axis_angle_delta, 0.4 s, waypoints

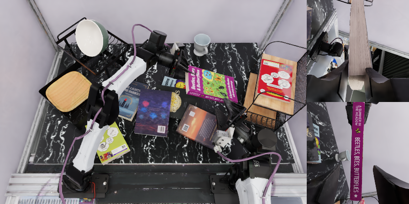R 228 -225 250, 74 68 5, 17 -25 95, 59. L 372 -128 253, -25 -94 -22, 17 -26 95, 23. Camera -172 10 975, 50 1 -86, 1 -100 -1

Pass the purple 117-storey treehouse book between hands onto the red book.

right position: 3.8 2.2 0.0; rotation: -0.09 0.00 -1.00 4.8; gripper: 5.9
left position: 0.1 0.0 0.0; rotation: -0.08 -0.86 0.50 0.4; gripper: 0.0
